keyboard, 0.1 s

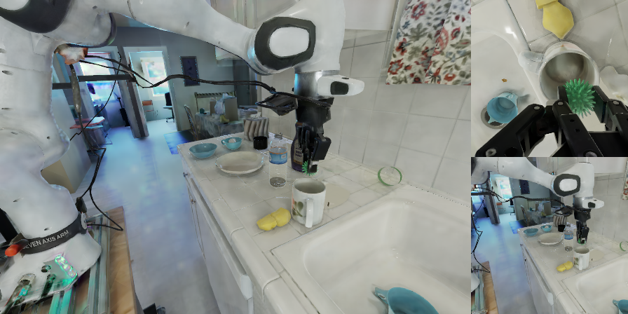R 172 221 443, 1 100 -2, -3 2 100, 31. Camera 376, -3 38 92, 100 7 0

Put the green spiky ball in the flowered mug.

> a1 f2 s1 x31
